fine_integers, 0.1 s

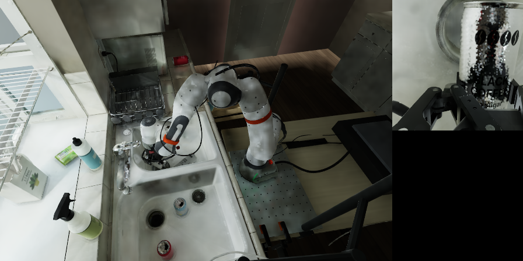R 571 -141 -143, 11 3 -99, 61 79 9, 52. Camera 398 486 900, -9 -61 -78, -99 15 0
57146,-14120,-14325,9880,28864,981,5185

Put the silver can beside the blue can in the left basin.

56047,-13609,-13625,10074,29033,1182,5160
